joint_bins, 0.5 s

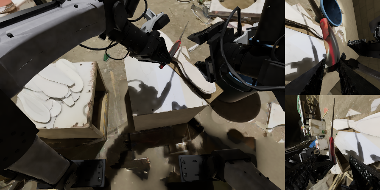R joints 2 58 53 -36 -22 66, 304 -156 228, 69 39 -61, -47 -40 -79, 82. L joints -28 105 89 -50 47 -5, 308 -74 186, -12 -77 -63, -51 -49 70, 34. Camera 43 7 545, 39 -3 -92, -4 -100 2

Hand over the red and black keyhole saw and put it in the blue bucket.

128 128 128 128 128 128 223 128 127 127 130 128 127 0
